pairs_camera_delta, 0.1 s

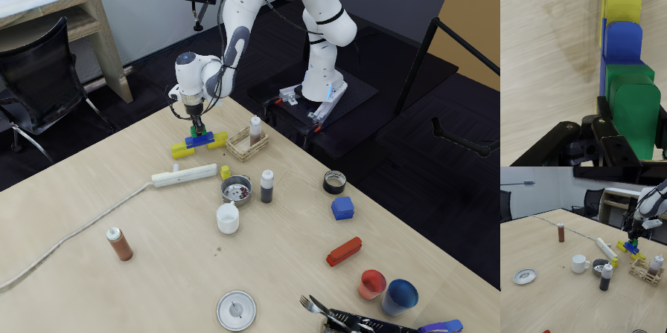R -219 -150 1458, 1 65 76, 37 70 -60, 31. Camera 1122, 0 -65 -76

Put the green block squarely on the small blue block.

position x=-7 y=+11 z=+7 rotation rx=-0.4 ry=-0.5 rz=+0.4 grip=-31
